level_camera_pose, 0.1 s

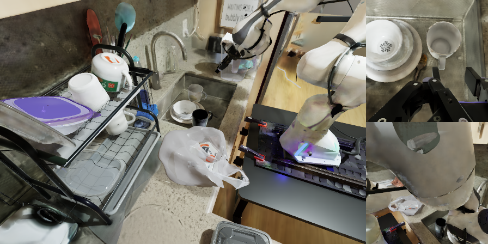R 212 520 1007, -52 83 21, 37 0 93, 40. Camera 797, 0 69 73, 100 0 0
R553630502448583521537500593040

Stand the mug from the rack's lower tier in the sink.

done
